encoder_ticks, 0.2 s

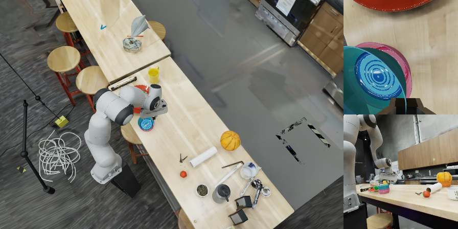R joints -18 17 17 -138 -19 131 -5, 417 -22 85, -35 -16 -92, 86 -44 -24, 1. Camera -101 -624 1684, 35 29 -89, 64 -77 0
1846,2237,2241,479,1828,3544,1992,1

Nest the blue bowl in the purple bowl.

1850,2257,2236,483,1816,3558,2001,0
